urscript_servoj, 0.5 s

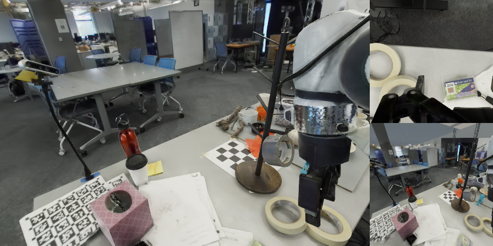R joints 29 9 -17 -128 13 122 3, 462 130 206, -26 10 -96, 0 99 10, 87. Camera 441 472 539, 70 -55 -46, -64 -77 -6
servoj([0.4995, 0.1564, -0.2957, -2.2259, 0.2313, 2.1343, 0.0507])
rq_move(0)

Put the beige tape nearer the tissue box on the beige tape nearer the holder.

servoj([0.6928, 0.6037, -0.5293, -1.9439, 0.2327, 2.2356, -0.1033])
